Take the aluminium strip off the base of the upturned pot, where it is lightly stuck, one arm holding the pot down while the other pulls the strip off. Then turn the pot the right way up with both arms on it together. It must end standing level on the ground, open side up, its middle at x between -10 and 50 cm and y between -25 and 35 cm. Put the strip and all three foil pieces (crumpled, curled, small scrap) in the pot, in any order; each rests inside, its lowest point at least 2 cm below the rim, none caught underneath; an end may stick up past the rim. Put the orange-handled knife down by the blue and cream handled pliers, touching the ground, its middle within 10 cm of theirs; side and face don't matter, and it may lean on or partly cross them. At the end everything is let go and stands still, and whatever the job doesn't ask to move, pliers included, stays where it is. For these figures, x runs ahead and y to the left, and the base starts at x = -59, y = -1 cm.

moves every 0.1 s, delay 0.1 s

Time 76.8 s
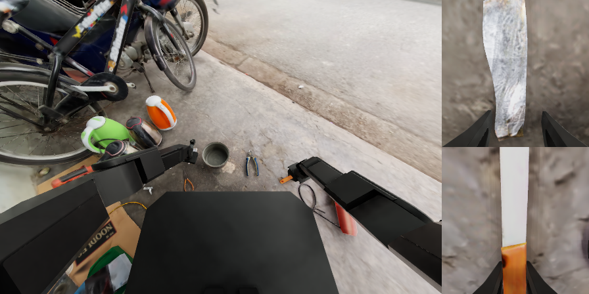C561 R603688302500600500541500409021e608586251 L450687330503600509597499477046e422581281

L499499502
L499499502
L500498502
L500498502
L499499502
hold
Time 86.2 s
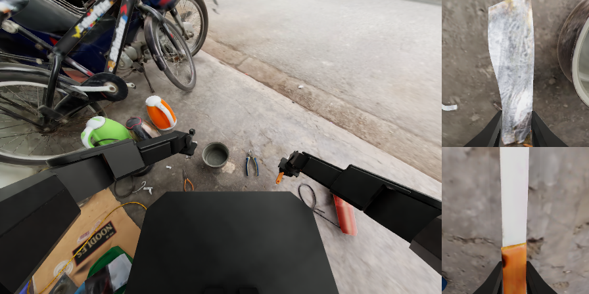C561 R585677307497600499586502449021e612579259 L454659328500600502595501470026e408571282

R495495516501481498490 L537496498498509501490
R493495517501481498490 L545499497497509500490
R496495519502482497490 L545499496497509500490
R491496518501482498490 L539499498497508501490
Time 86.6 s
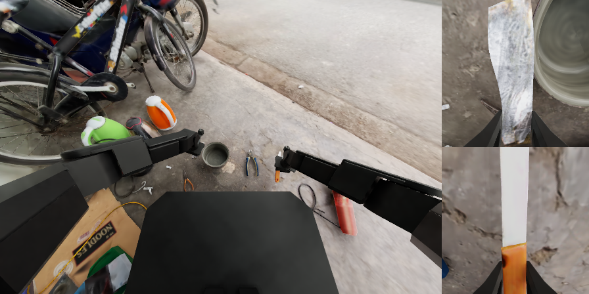C561 R581677311498600499596501472021e610577264 L464658327499600498592501461026e413571286

R489497517501481499490 L536500499497507501490
R490496518501481499490 L533501500498506501490
R494496518501482498490 L530501499498506502490
R495497519502482498490 L526503499498506502490
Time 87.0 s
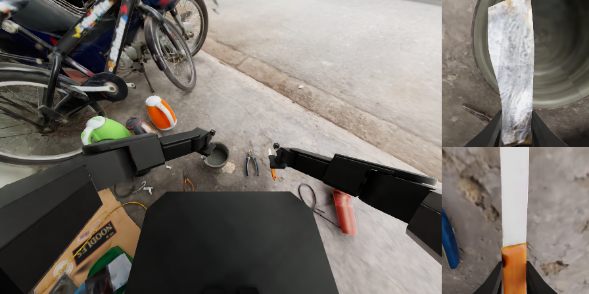C561 R573676315498600498600502503021e607575271 L478657325498600494588499453026e423572290

R494497518502482498490 L524504500498505501490
R496498516502484498490 L518507501499503501490
R498499515502485498490 L513510502
R501500514501487497490 L509511501
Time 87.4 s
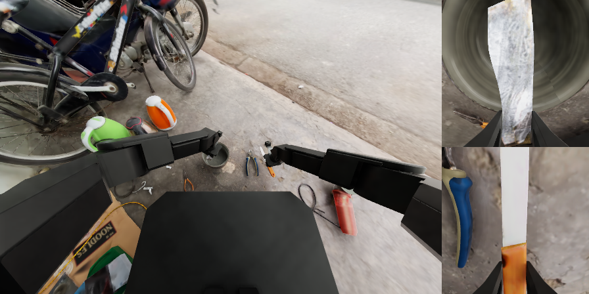C561 R568677318497600499596503529021e603574276 L484659325497600493587499450026e428573292

R502501513501489497490 L507510500
R502507514502494498490 L506507498
R502513513 L505505498
R504514511 L505504497
